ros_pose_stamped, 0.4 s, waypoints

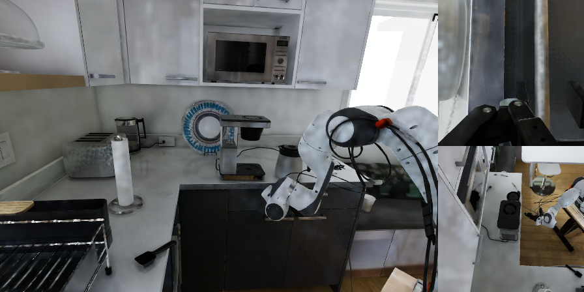R 642 -271 132, 45 -84 -30, -31 17 -94, 37. Camera 62 627 716, 76 -58 -30, -60 -80 3
pose: {position: {x: 0.6416, y: -0.2713, z: 0.1318}, orientation: {x: -0.270, y: 0.761, z: -0.584, w: 0.087}}
gripper: {position: 0.0370}

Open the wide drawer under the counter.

pose: {position: {x: 0.6670, y: -0.3271, z: 0.1071}, orientation: {x: -0.271, y: 0.771, z: -0.570, w: 0.087}}
gripper: {position: 0.0374}
